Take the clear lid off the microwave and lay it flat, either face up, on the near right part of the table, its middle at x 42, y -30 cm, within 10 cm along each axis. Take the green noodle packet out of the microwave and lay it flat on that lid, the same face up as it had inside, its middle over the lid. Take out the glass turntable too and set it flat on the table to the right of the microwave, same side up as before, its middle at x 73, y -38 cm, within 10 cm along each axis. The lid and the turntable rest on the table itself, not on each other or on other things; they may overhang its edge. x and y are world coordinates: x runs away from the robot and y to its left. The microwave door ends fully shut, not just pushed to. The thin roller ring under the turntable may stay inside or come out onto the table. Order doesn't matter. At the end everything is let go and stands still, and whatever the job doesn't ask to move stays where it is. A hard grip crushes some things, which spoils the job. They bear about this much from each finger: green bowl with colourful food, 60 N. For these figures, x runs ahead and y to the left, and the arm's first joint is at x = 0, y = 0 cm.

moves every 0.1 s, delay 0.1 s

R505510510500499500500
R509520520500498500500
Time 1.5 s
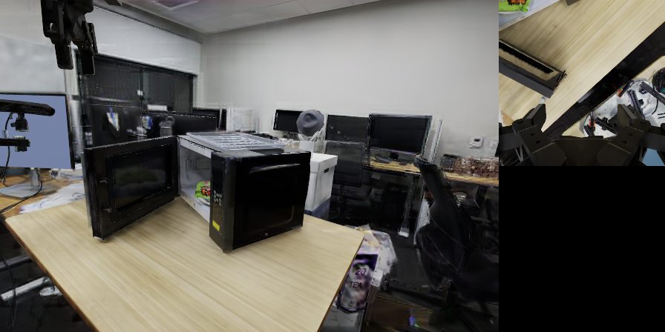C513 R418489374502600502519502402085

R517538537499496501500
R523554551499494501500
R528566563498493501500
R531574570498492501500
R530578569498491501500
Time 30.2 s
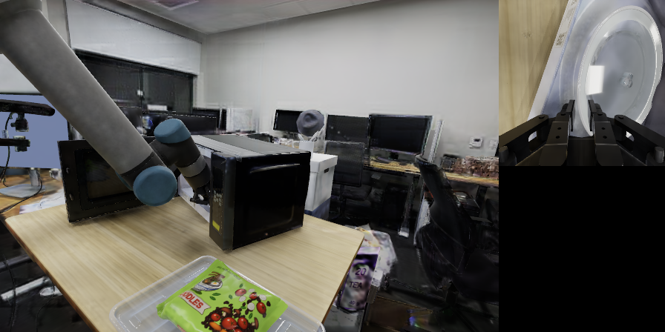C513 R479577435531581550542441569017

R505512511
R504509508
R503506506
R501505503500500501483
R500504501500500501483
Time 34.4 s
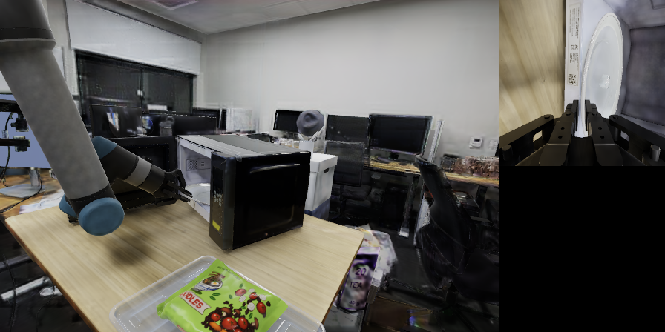C513 R456573432563557552545418536008

R498503501
R499502501
hold
hold
hold
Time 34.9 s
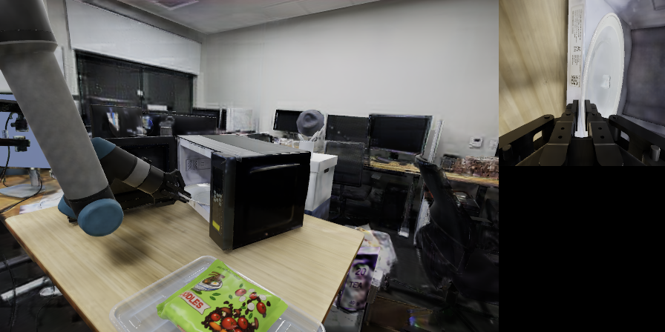C513 R456574432563558552545418536008

hold
hold
R501501500500500500523
R501501500500500500523
R501501500500500500523
R501501500500500500523
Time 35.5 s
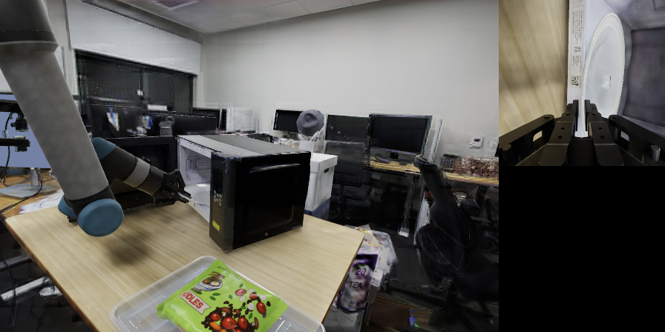C513 R456574432563558552545418536017

R502501501503498496514
R503502502507496492500
R504502504510494489500
R505502505511492487500
R507504506509493490500
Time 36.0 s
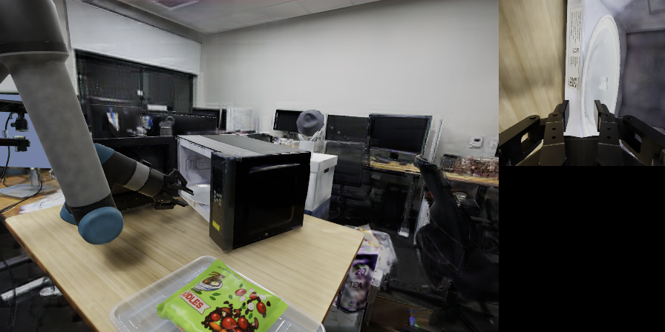C513 R457574433565550557538414533031

R509504508507495492500
R511506510504497495500
R513506512502499497500
R511505510
R508504507
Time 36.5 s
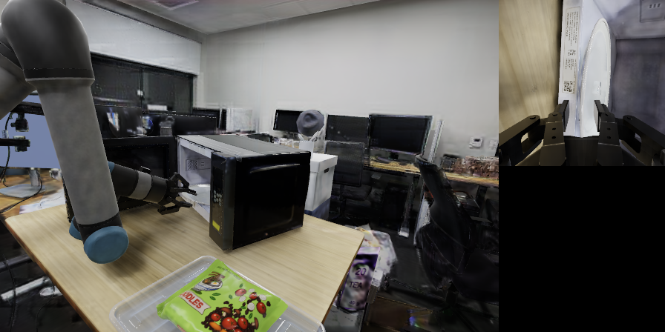C513 R460576436565543563531410529031

R504502504500500500469
R502502502500500500469
R501501501500500500469
hold
R500500500500500500481
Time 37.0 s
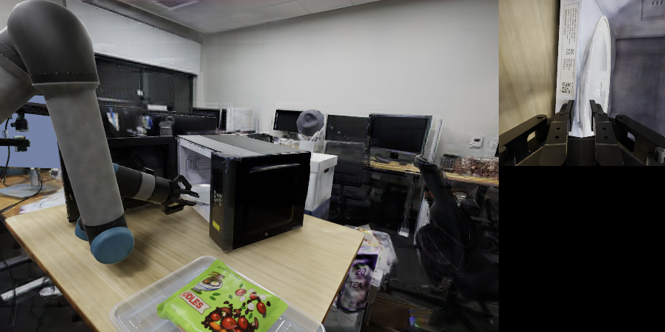C513 R461576437565542563530409529019

R500500500500500500482
R499500500500500500482
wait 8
R500492499502500499490
R500485499504500497490
R502476501505500495490
R504468502507499493490
R500460499506498494490
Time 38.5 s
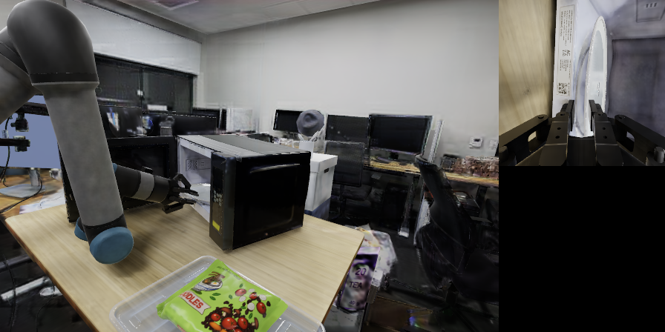C513 R460573437566539564528408527017

R496455495505497495484
R489455488503496497484
R484455484502495498484
R486465486501496499490
R490475489
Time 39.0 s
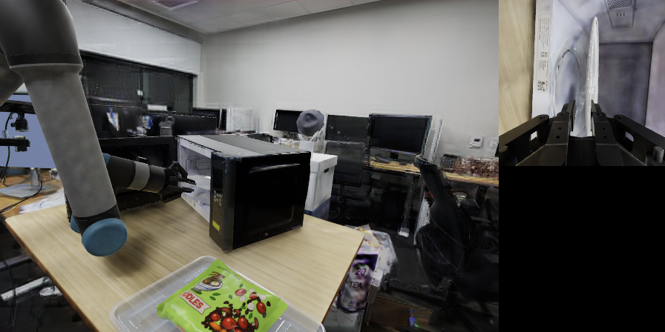C513 R458564435565535568525406525016

R495483493
R498489496
R500491498
R501493499
R502494500
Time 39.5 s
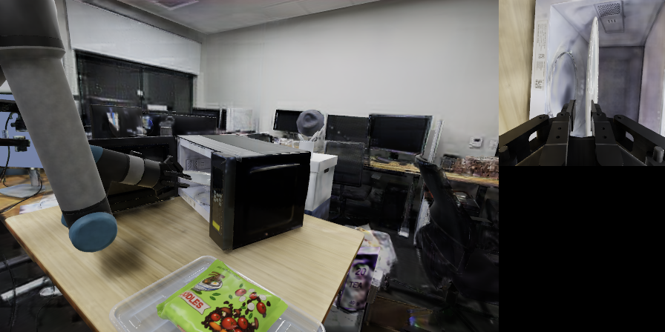C513 R456559433563535569524406525016

R502495500
R502497500
hold
hold
R500501501500500500487
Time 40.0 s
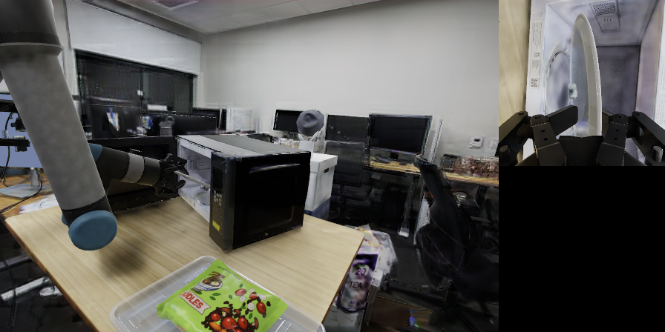C513 R456558433564534569524406525012

R500502501500500500490
R500502500500500500490
R500502500499500500490
R499503500
R499503500
R499503500
R499502500
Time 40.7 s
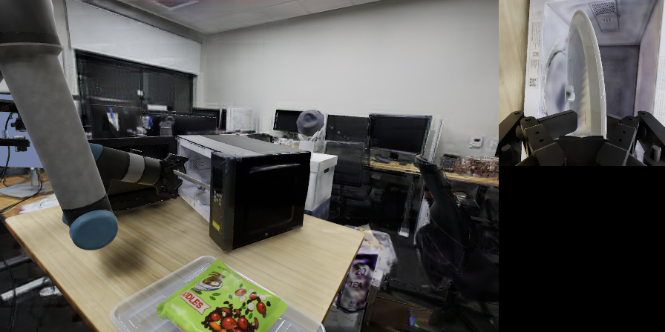C513 R456558433564534569523406525010

R499502500
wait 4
R501511501498500503490
R502522502496500505490
R503533503493500507490
R503539505492500508490
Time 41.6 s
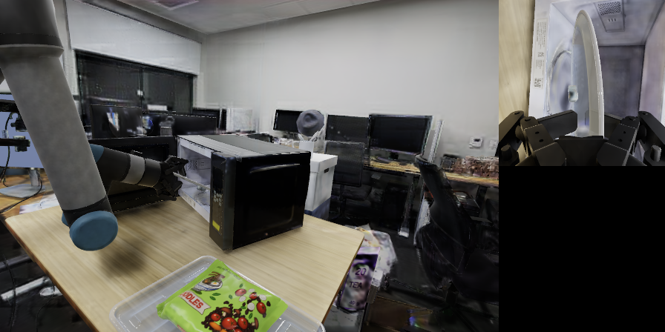C513 R456562433563538568526407527010

R504543505491500508490
R504545506490500509490
R504540505491500508490
R504535504492500507490
R504529504494500505490
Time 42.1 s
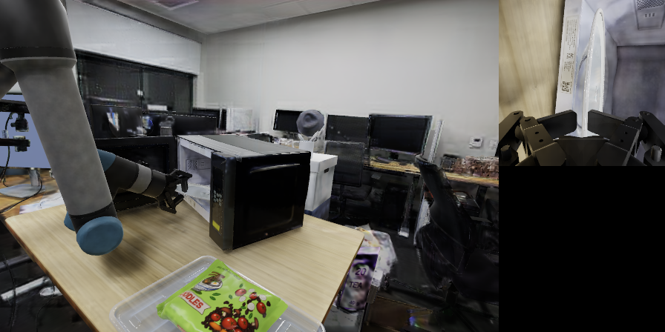C513 R457575435559550564534413536011

R503524503495500504490
R503516502497500503490
R502510502
R502505501499500501521
R501502501500500500522
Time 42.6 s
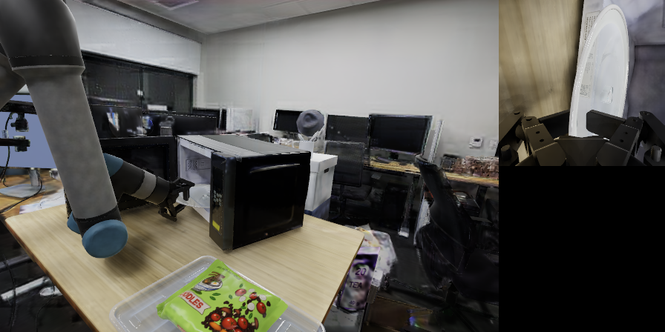C513 R457580435557554562537416540011

R501500501500500500522
R501500501500500500522
R501499501500500500514
hold
hold
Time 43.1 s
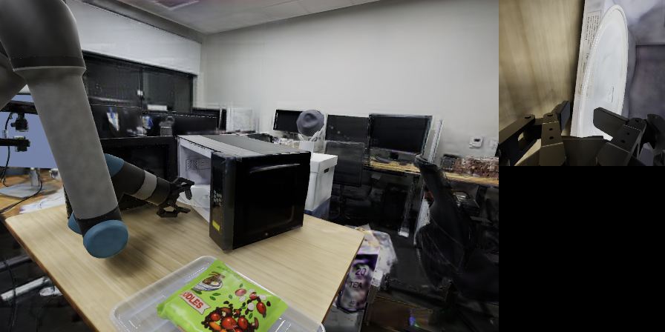C513 R458581436557555562537416540032

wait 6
R497497496502500498500
R494494493504500496500
R492492490506500494500
R490491488507500493500
R489491487508500493500
R489490487508500493500
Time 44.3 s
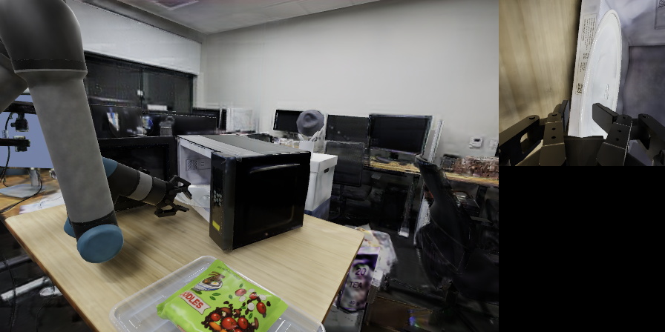C513 R456578434559549564533413536032

R491493490506500495500
R494496492504500497505
R497498495502501498505
R499500497501501499505
R500501498501501500505
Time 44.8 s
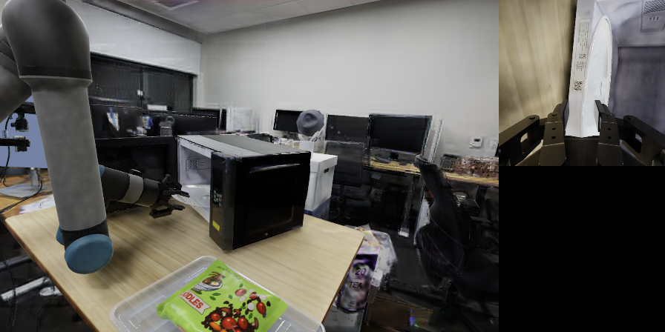C513 R454576431561543566529410531034

hold
hold
hold
hold
hold
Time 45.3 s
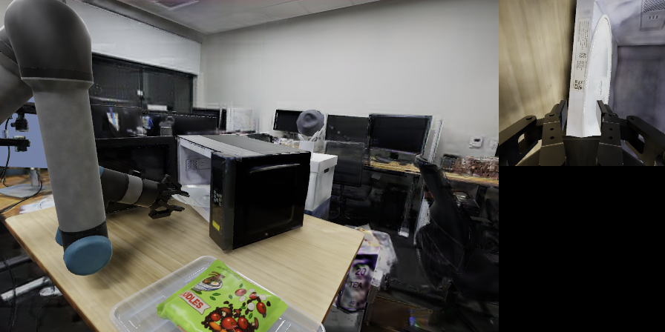C513 R453576431562542566529409531036

hold
hold
R501500501500500500464
R502500502500500500464
R502500502500500500464
R502499502
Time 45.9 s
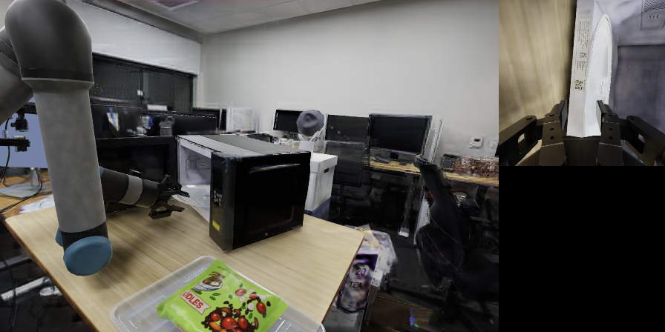C513 R454577431562542566530409530024

R501499502500500499476
R501500501500500499482
R500493501501500498482
R500486501503499497482
R501479503505499495490
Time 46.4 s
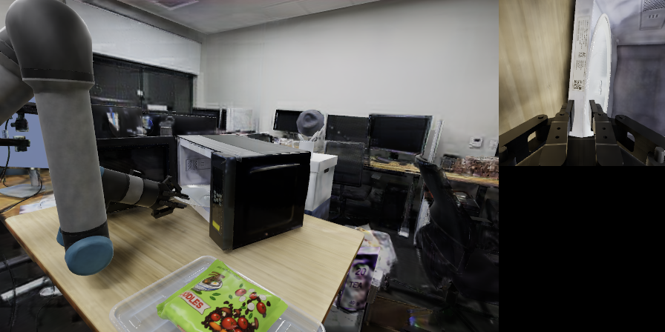C513 R454576431562542566529409530018

R503473504506499494490
R503465504506500494490
R502459503505500495490
R500455501504500496490
R498453499502500498490
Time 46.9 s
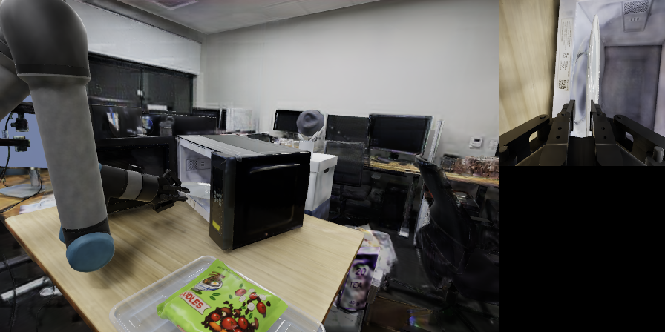C513 R455569432563536568525407526016

R497463498
R498473498
R498482499
R499488500
R500491500
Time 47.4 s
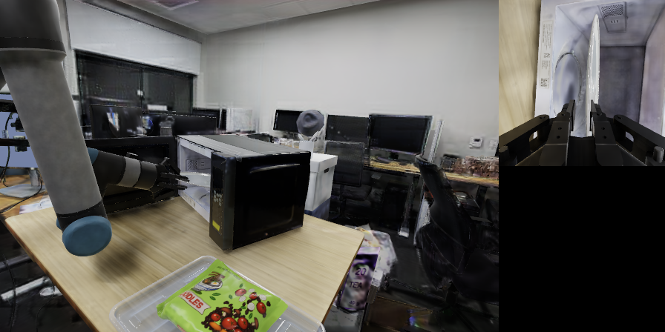C513 R454561432564535569524406525016

R500493500
R500494500
R500496500
R500498500
hold
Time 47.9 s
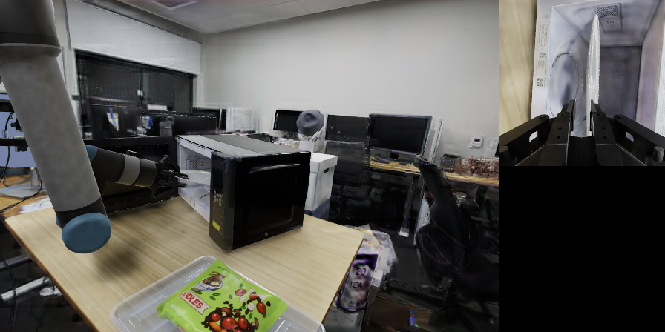C513 R454559432564534569524406525016

hold
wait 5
R493498491499495501490
R486494481498491502490
R475487465496482503490
R467480451494476503490
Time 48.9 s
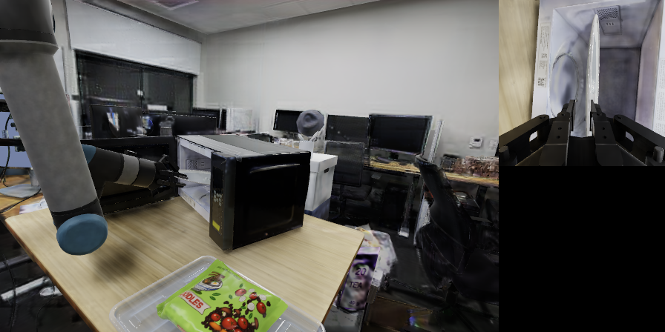C513 R452558429560536572523407527016

R462477440493470504490
R460475434492467504490
R464476434493468504490
R469477436494470503490
R476480440496475502490
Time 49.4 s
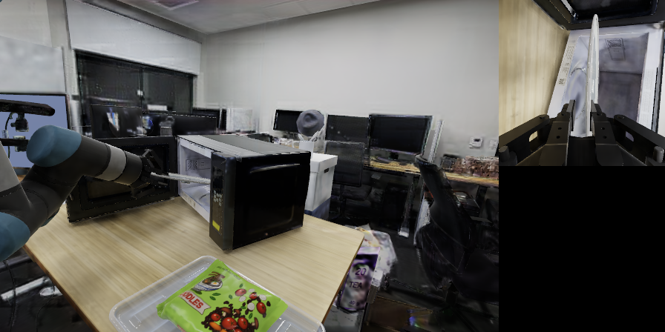C513 R442552410534546582517411542016

R482483444497479502490
R487486444498483501490
R491487443498484501490
R494488436498486501490
R496488430498486501490
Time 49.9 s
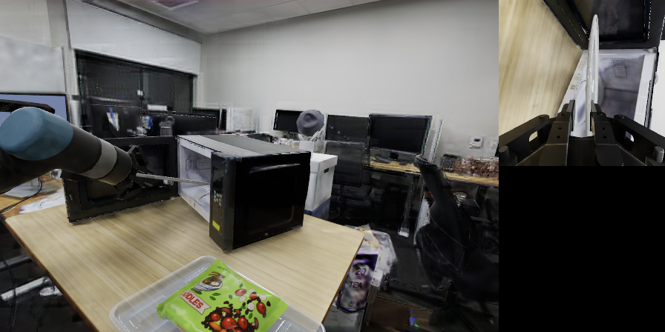C513 R439549396518549585510413548016

R501487415498488501490
R506486400498490500490
R514485384499495500490
R521484370500500500490
R533484363501505500490
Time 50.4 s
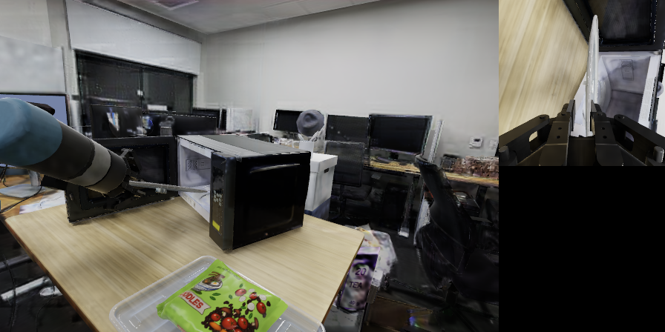C513 R443549377512553584508415553016

R544484361503509500490
R558486369503512499490
R568489385503513499490
R580495410502514499490
R590500430501514500490
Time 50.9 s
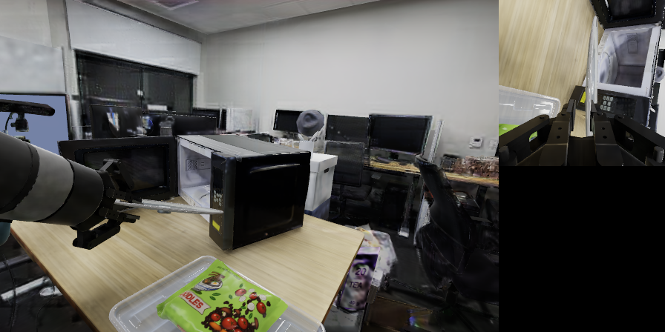C513 R459545340521552583513415550016

R600505458501514500490
R607507480501515500490
R610510505501515500490
R611512524501514500490
R607516543501514500490
